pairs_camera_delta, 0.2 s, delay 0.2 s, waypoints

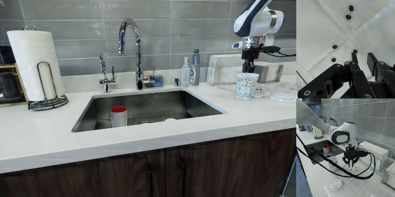R 536 -98 782, 6 95 31, -34 32 -88, 24. Camera 231, -4 -95 -32

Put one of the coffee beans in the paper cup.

position x=-7 y=+6 z=+7 rotation rx=+0.0 ry=+0.7 rz=+1.4 grip=+1
